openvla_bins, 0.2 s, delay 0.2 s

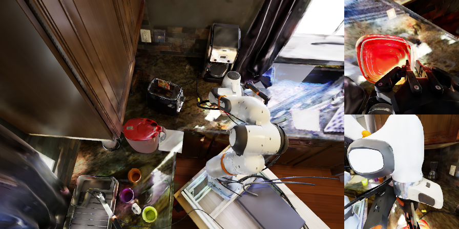R 322 -58 1473, -1 45 90, -95 29 -15, 25. Camera 1392, 0 -45 -89

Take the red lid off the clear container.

128 128 128 128 128 128 71
